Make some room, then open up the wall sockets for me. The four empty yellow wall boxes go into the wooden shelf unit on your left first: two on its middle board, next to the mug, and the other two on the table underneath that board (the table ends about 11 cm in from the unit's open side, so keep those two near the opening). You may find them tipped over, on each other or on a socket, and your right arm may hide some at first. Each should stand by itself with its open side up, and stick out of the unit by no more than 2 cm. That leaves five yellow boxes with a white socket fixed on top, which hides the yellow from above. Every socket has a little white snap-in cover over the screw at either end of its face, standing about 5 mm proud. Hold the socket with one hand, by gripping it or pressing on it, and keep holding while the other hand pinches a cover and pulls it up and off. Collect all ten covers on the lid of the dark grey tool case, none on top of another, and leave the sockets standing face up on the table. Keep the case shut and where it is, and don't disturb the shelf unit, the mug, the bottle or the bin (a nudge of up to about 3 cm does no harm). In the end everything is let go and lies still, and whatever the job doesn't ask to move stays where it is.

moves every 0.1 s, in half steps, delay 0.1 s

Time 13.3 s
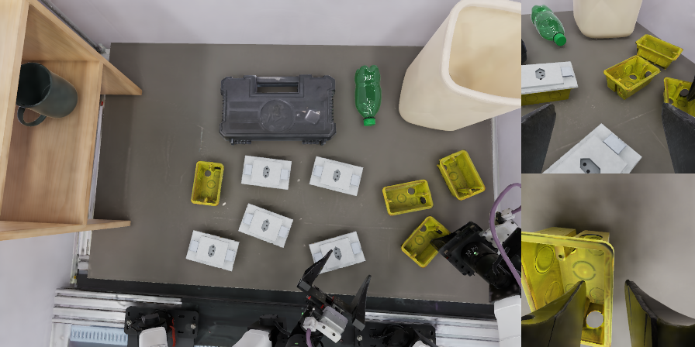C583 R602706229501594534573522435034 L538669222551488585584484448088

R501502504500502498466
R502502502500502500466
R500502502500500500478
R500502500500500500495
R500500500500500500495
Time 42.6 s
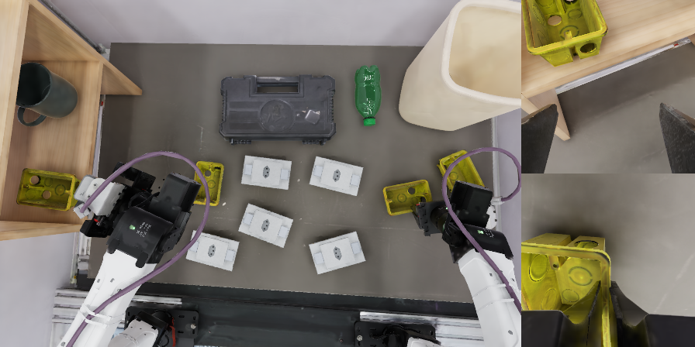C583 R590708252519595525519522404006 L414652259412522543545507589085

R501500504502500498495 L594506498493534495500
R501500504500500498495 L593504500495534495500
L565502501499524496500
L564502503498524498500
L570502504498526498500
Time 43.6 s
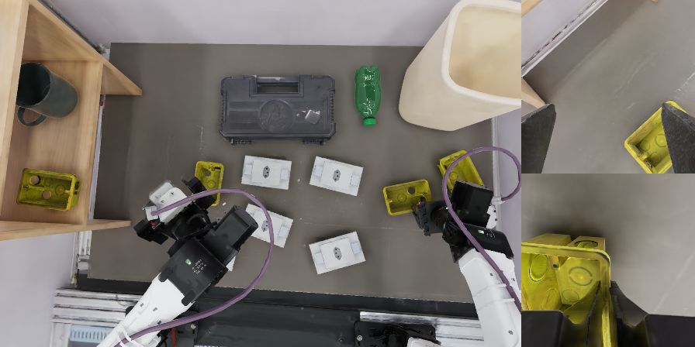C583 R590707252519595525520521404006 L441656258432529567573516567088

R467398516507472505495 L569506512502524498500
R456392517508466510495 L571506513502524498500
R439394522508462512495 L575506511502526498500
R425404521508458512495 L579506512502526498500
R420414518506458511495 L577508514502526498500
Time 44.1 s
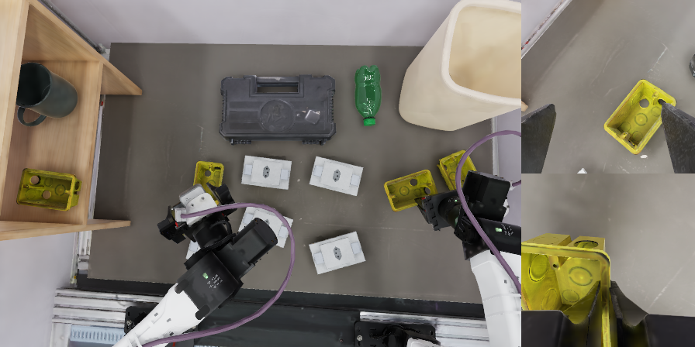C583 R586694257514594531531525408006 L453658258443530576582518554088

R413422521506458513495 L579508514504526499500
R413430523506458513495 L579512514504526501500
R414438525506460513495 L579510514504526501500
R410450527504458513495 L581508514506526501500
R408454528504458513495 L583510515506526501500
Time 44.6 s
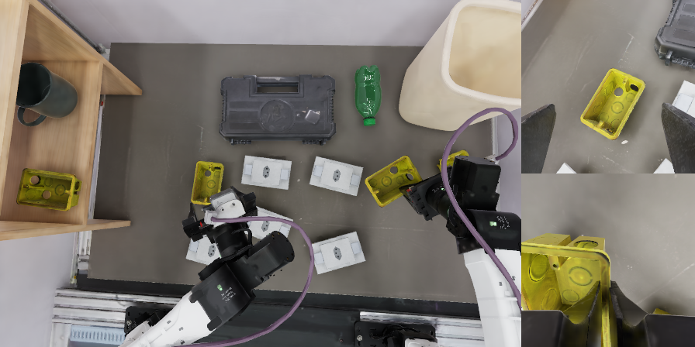C583 R572683263503593537550531419006 L465660258455530584589521540088

R410454529504460513495 L581512514506526501500
R407454530504460513495 L581510512506526501500
R407454530506460513495 L581508510506528501500
R410458529506460513495 L581506510506526499500
R406462528505458515495 L582506506508528499500
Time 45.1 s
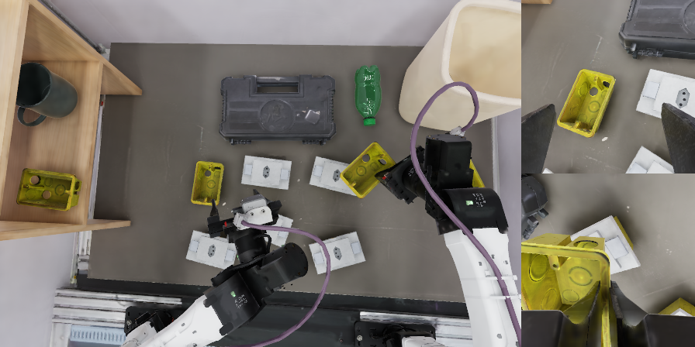C583 R557679271491592539565535433006 L477662258469529590594524525088

R405466530505458515495 L582506506508528499500
R406466528505458515495 L579504504508526499500
R404470528506458513495 L581500502508526499500
R402472527506456513495 L581498500511528498500
R406472528506458513495 L578500498511528498500
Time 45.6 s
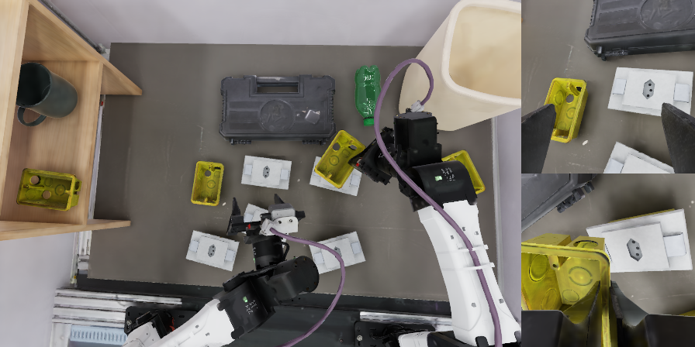C583 R541677279478590538576540449006 L488664257483527595596528510088

R402476523505458515495 L577500500511528498500
R408476514505458515495 L575494503511526498500
R415474507505462515495 L568492504511524496500
R429472502504466513495 L558494504511520496500
R444468486504472513495 L548492506511518496500
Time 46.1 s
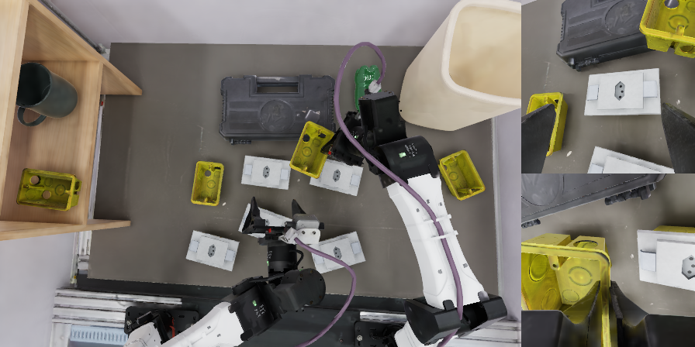C583 R524679286466587535583545468006 L499666256497524597595532495088

R454466472504476511495 L543492510509516495500
R462466463502478511495 L537492511509514494500
R466466461502480511495 L535490510509514494500
R470460464504482511495 L531492510507512493500
R474458465504484511495 L529492509507510493500
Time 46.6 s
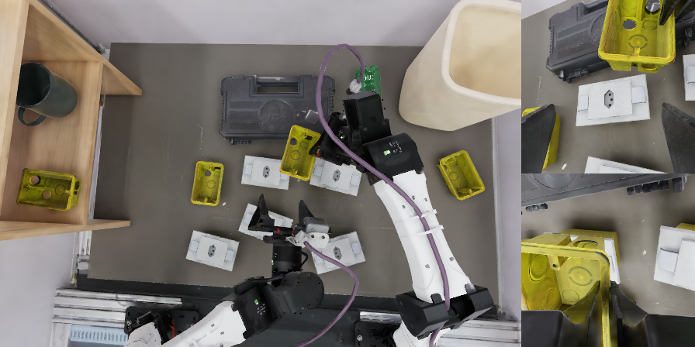C583 R520680284463587531585546474006 L502666257504521598593534489088

R473450469506484511495 L529492507507510493500
R471442468510484512495 L527494507507510493500
R473440471510484514495 L525496507507508493500
R478440474510486514495 L523494506506506491500
R481438482512488514495 L521494506506504491500
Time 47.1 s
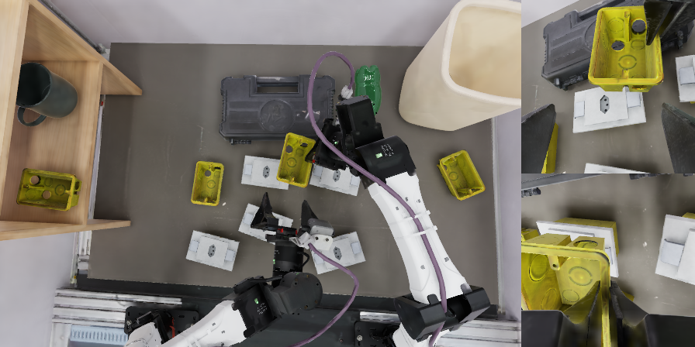C583 R517681281461588528586545477006 L504665257508520598592536485088

R484440485512490512495 L517494505506504491500
R486442487510490512495 L517494505506502491500
R486440487510492512495 L515494505504502491500
R486444489510492510495 L513494504504502491500
R489456492509494508495 L511492504503502492500
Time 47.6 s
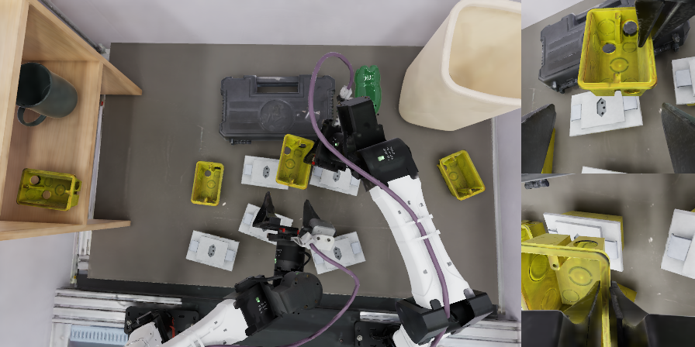C583 R516678280458586528585548480006 L505666258510519598592535484088

R493478495503496505495 L508490503503502492500
L504496501
R502510502
R501510504
R503510505 L498504500
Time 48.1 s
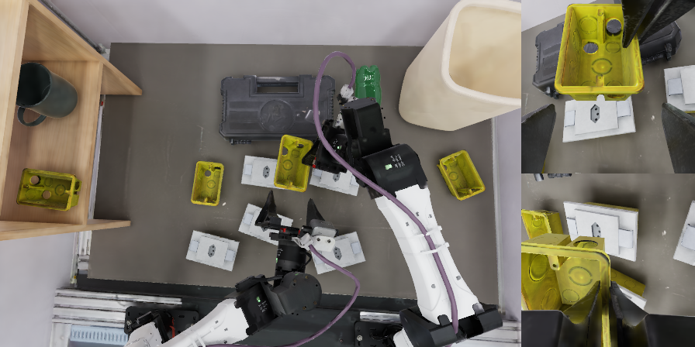C583 R515672279454584530584552484006 L507664258511517598594531484088

R503510505 L498504500
R504512503
R504514503
R504516501
R502514500
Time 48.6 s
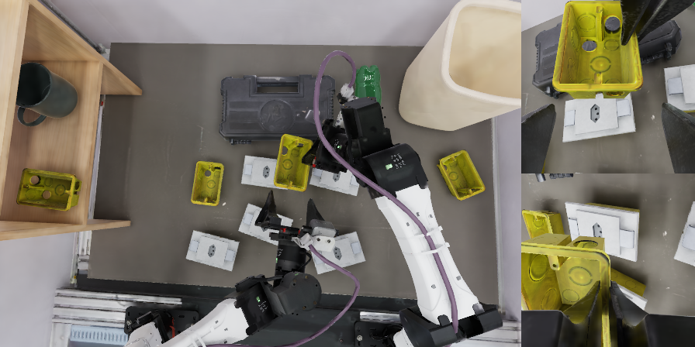C583 R515672279454583530584552484006 L507664258512517598594531484088

R502508500
hold
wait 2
L495496507499498492500
L489490514499498484500
L490490512499498484500
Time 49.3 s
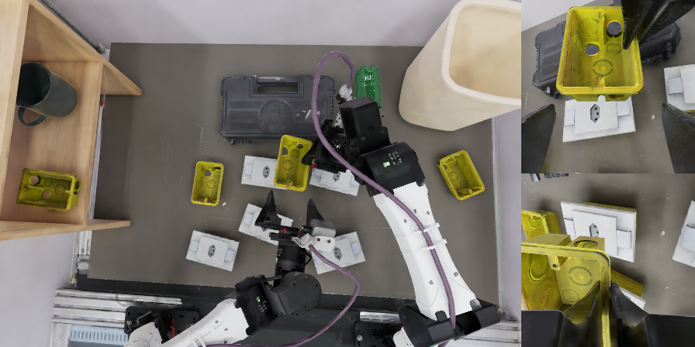C583 R515674279455584529584551484006 L507665258512517598594531483088

L490488510500498486500
L495484505500500486500
L500482502502500488500
L498478502502498488500
L497478504502498488500
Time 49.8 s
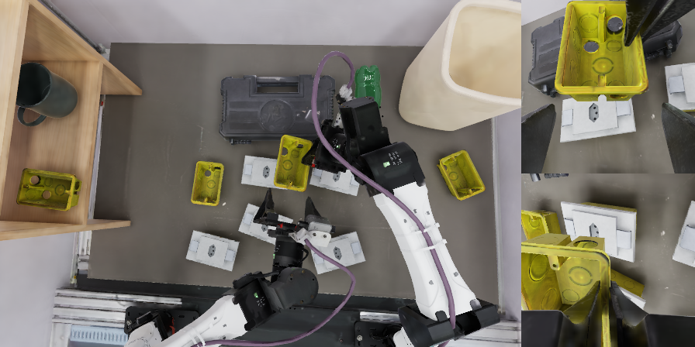C583 R515674279455584529584551484006 L506666259512519598594529483088

L497478504502498488500
L495478503504498491500
L498478502503498492500
L500484500
L502492500
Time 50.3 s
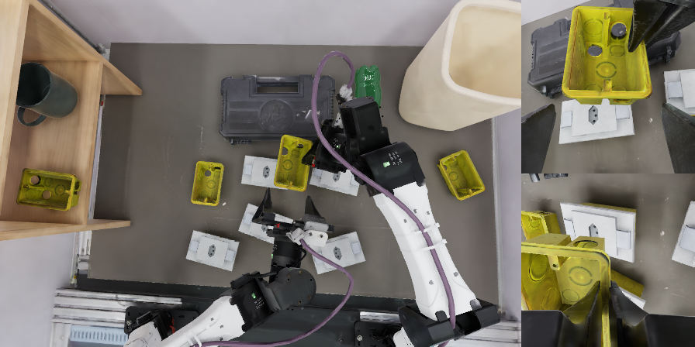C583 R515674279455584529584551484006 L505664260512517598595525484088

hold
hold
hold
L504504513
L506510525
L506510523
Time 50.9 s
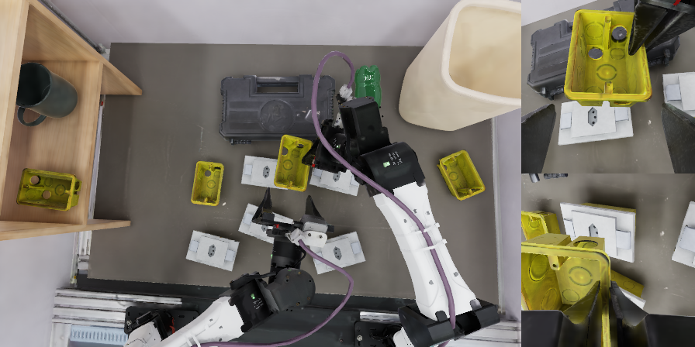C583 R515674279455584529584551484006 L505663260512516598596524484088

L509514530
L517516529
L519514530
R496498497 L517512527
R495500493 L513512529501502506500
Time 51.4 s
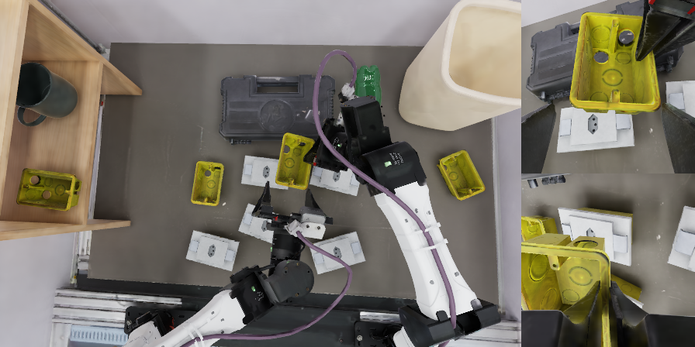C583 R516674280456584531585550483006 L505664263511516598596523485088

R492500490 L511512530501504506500
R492500486 L509512532503506509500
R493502484495496503495 L508512536503506509500
R491502482493496503495 L506512534505506507500
R494502479491496503495 L507512530503504505500
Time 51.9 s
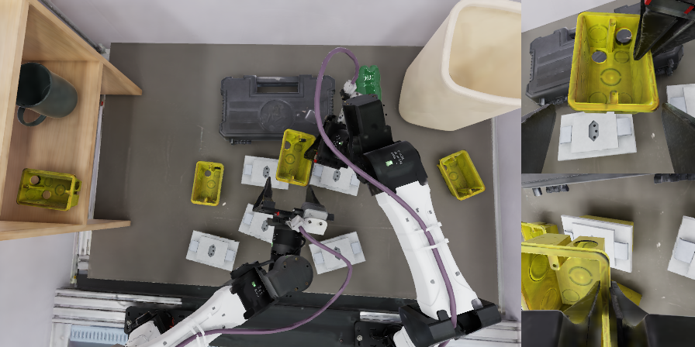C583 R516673282456583534585551484006 L506664266513516598595525483088

R492504476492496501495 L508512526
R491504472490496500495 L506514521
R491504472490496500495 L504514521
R491504472490496500495 L504514521
R491504472489496502495 L504514521
R491504472489496502495 L502514521
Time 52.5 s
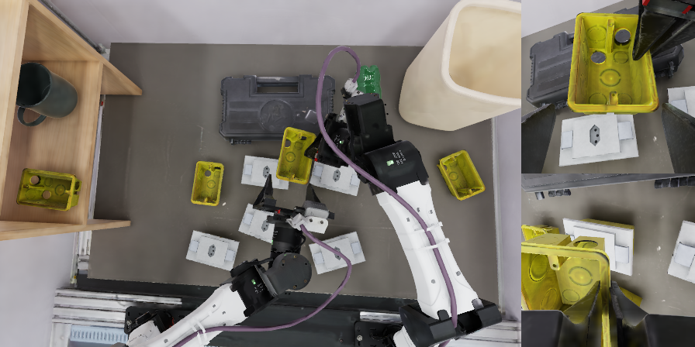C583 R516673282456583534584551484006 L506664267514515598595526482088

R496502487 L503514515
R506500503 L509512508
R508500510 L510504500
R508500512 L508498499
R506500509 L505494497
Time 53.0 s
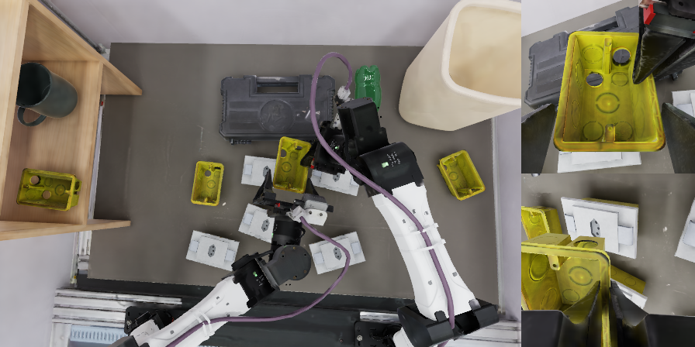C583 R514674278454584528584551484006 L506666270513515598595527483088

R505500509 L505496497
R505500509 L503498496
R505498509 L503498496
R503496509
R503496507
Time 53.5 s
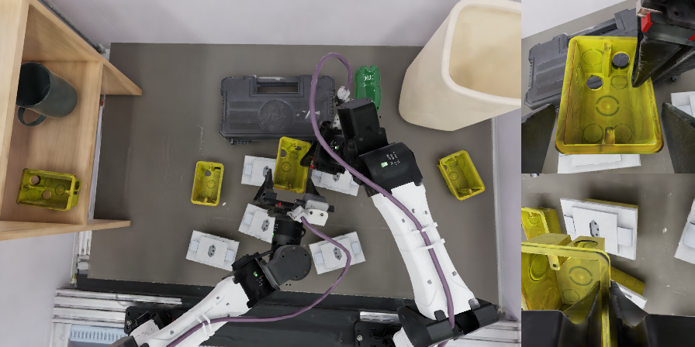C583 R514674278454584528584551484006 L506666270514515598595527483088

R503494505
R504494503
R504494501
R502494500
R502494500
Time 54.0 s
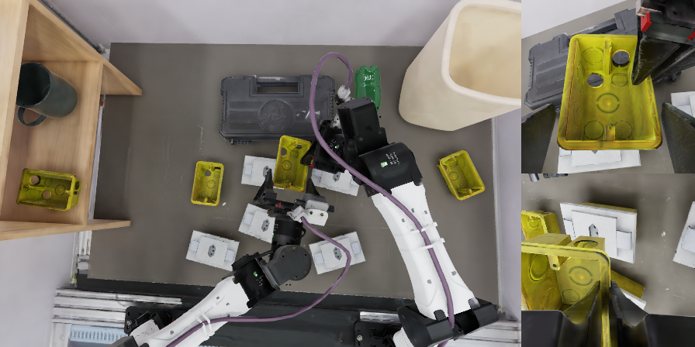C583 R514674279455584529584551484006 L506666270514515598595527483088

R500494498
R500494498
R500494498
R500494498 L498500500500500500460
L498500500500500500460
L498500500500500500460
L496502499500498502460
L496502499500498502460
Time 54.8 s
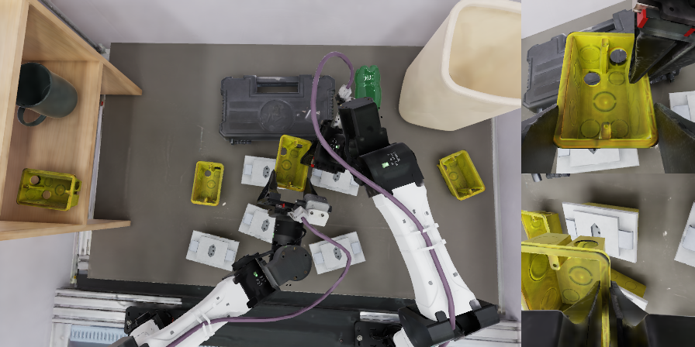C583 R514674279454584529584552483006 L507665270514515598595527482075

L496500499500498502460
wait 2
R502500500500500498529
R502500500500500498529
R500500498500498498525
hold
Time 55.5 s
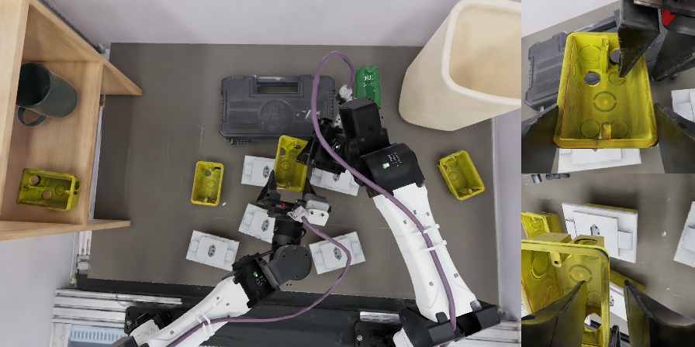C583 R515673279455584530584551483033 L506666269514516598594528482075

R498504498 L502494502
R498504498 L502494500
R498504500 L504494501
R513478498 L504494501
R529452495 L502494502
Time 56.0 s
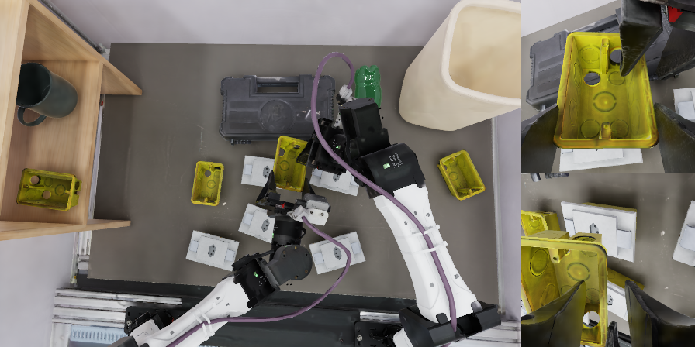C583 R515673278455584530585551484034 L506666269513516598594528483075

R540434495 L502494502
R563456491505496495500 L502494502
R578486481508490487500 L504494501
R584508474511484484500 L504494501
R577522477513484484500 L478486486503488494490
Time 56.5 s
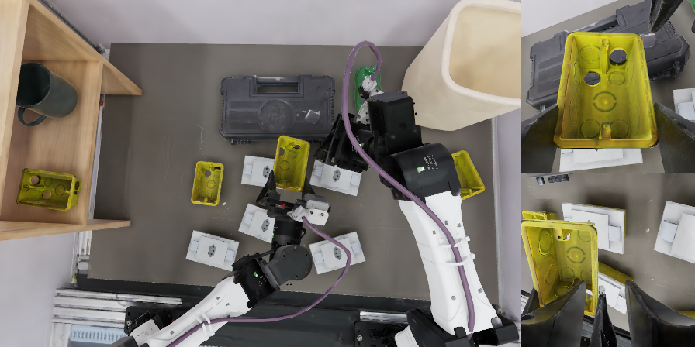C583 R525664279457584534586549487034 L506666269513516598594528483075

R567528488515484484500 L450478473503476492490
R549532501515486486500 L439476467503472492490
R543532508516488489500 L417474473504468491490
R543530512516488489500 L402484483501464494490
R545528510516490489500 L396498492498462498490
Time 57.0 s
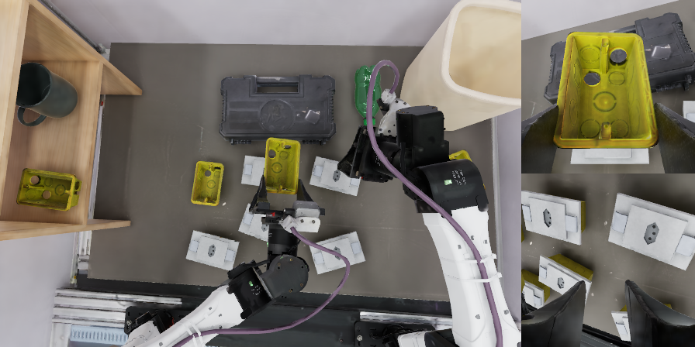C583 R537668274462586535591542496034 L500658267503510599597522495075

R549522513518490489500 L389504497496460499490
R551524511519490487500 L382506499496458501490
R549524511516490489500 L383508497494458501490
R551524511517490487500 L383506495494458501490
R551524511515490486500 L385506496494460501490
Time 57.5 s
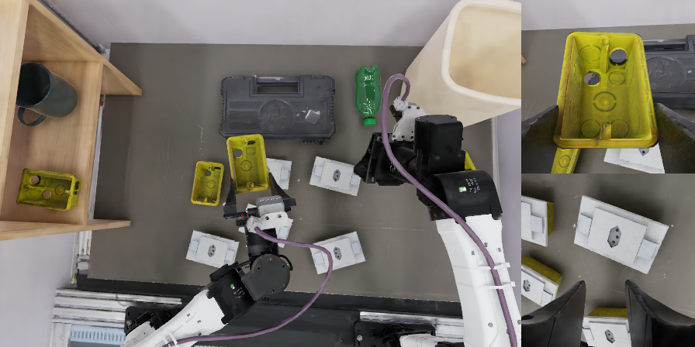C583 R547672274466586539593535503034 L484652268481508598597516518075

R549524509515490486500 L389506497494462501490
R551524509515490486500 L389504495496460501490
R553524509515488486500 L389500495496460501490
R551522511513490486500 L394498493496462501490
R553522511513490486500 L393492495496460499490
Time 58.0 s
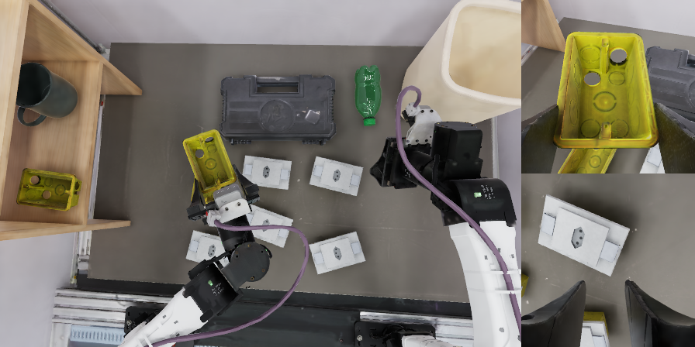C583 R558675274471586543596527511034 L464648269458508590590512541075

R553524509513490486500 L393484495498460498490
R552524507513488486500 L397482494498462498490
R554522507511488484500 L394484491498460498490
R553520509511488484500 L394484489496460499490
R551520509511490486500 L398486490496462499490
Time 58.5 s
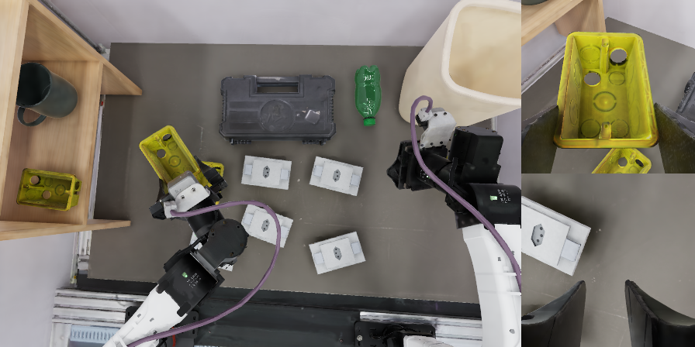C583 R568678274476586546597518517034 L447642271439509579579505561075

R554524507511490486500 L397488488496460499490
R554524506511490484500 L395492487494460501490
R552522507511490484500 L399494486494460501490
R553520509509490483500 L398502492491460503490
R555520510509488483500 L399516496487460504490
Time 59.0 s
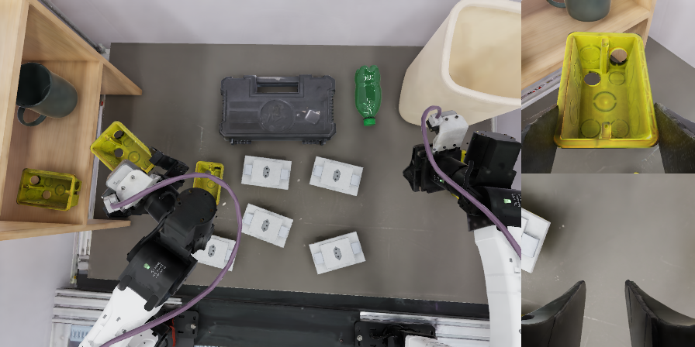C583 R577680273481586548597509522034 L430634271425510565565495576075

R553520509509490483500 L403522499485462505490
R556526506507490483500 L405528508485460505490
R556528506507490483500 L408534516487460504490
R554524507507490485500 L417540520487462506490
R552526507507490485500 L414548517484462507490
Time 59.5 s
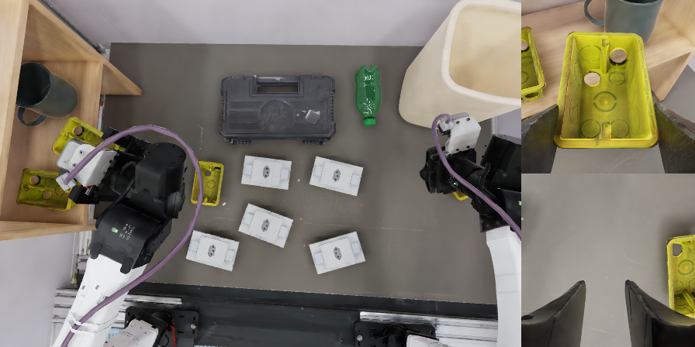C583 R588682274487586550596499527034 L414633277412514546545492589075

R549528509505490485500 L412548513484464507490
R550534507505488485500 L408544512484464507490
R535530506504492489500 L431536500484472509490
R533538506502492488500 L438536493484476509490
R529542507502492490500 L446536486484480509490
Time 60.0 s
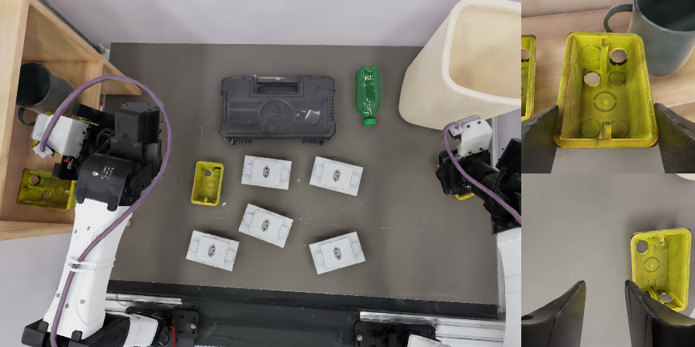C583 R597684274492585552594490532034 L399639283405516527526492596075

R531544510502492490500 L444532486484482509490
R531544508500494490500 L439530487486482510490
R525544508499496492500 L451526489486484510490
R519548507499496494500 L467530492486488510490
R515554507497496495500 L475536492482492509490
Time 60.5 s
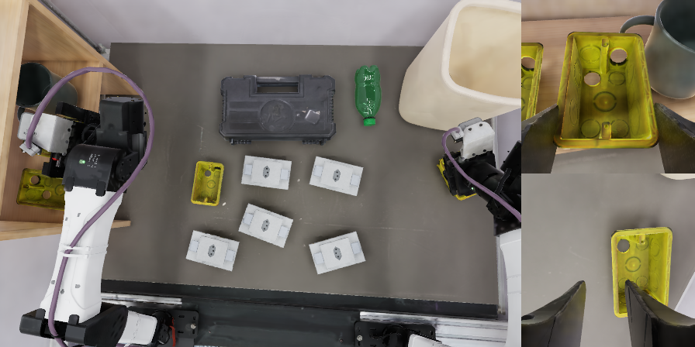C583 R602685274495584554592483535034 L391642283403516519518491598075

R515556505497498495500 L477536490482492509490
R513556506497498495500 L476532486484492509490
R513558506497498495500 L475536483482492509490
R513558506495498495500 L476540486482492509490
R511554506 L478538484480494509490
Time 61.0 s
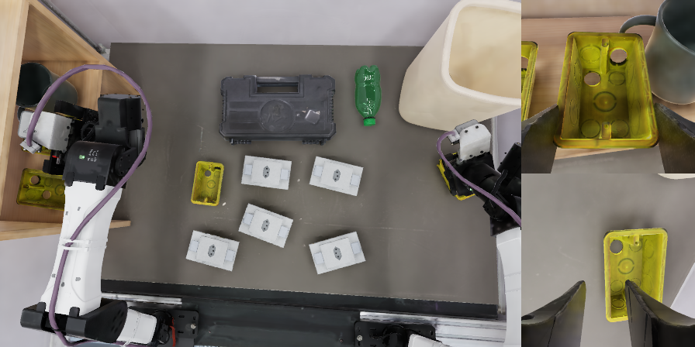C583 R604689275498584554590478537034 L389644284403516517516490598075

R508548503 L483532483480494509490
R506544501 L485530481478494508490
R504542501 L485524481480494509490
R502542500 L485524479480494509490
R502542500495502503500 L487524481480494509490
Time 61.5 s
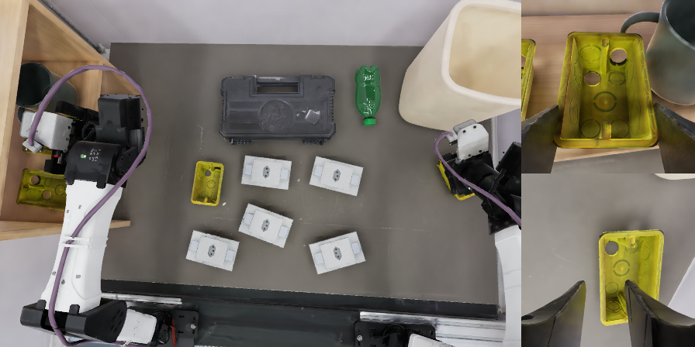C583 R605690275499584555590477538034 L389646285403516517516491598075

R500538498495502503500 L487522481482496509490
R500524500 L490520486484496507490
R500506502 L494510489491498505490
R499496506 L499500496
R500496502
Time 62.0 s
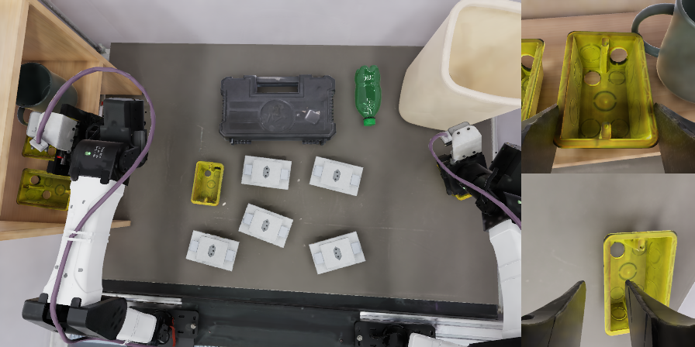C583 R605695275498585552590478538034 L387648283402514514514498599075

hold
hold
hold
hold
hold
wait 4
